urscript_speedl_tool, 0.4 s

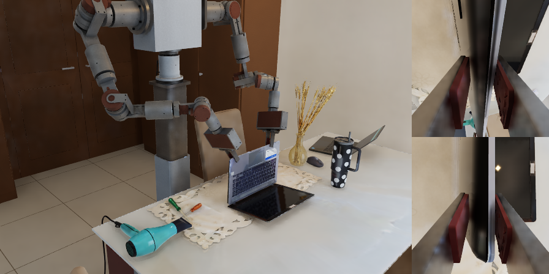R 126 647 1499, 48 86 15, 65 -23 -73, 19. L 303 643 1659, -11 91 -40, 66 -24 -72, 17. Base. Camera 882, 0 34 94, 100 0 0

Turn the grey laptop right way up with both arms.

speedl(in_tool([-0.010, 0.008, -0.006, 0.04, -0.02, 0.00]), a=5) # right
rq_move(239) # right
speedl(in_tool([-0.015, 0.005, 0.003, 0.02, -0.01, 0.01]), a=5) # left
rq_move(247) # left
set_base([0.000, 0.000, 0.000])
